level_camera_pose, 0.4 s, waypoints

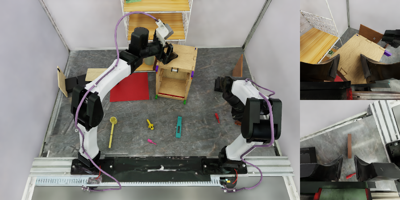R 432 880 407, 71 67 -23, -32 2 -95, 39. L 82 666 645, 86 21 47, 48 3 -88, 69. Camera 955, -2 87 50, 100 3 0
R608720352571567477468502405039 L520667411586521547548503412069

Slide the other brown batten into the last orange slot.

R609721350571565475467500406040 L520670411586525545546500411070
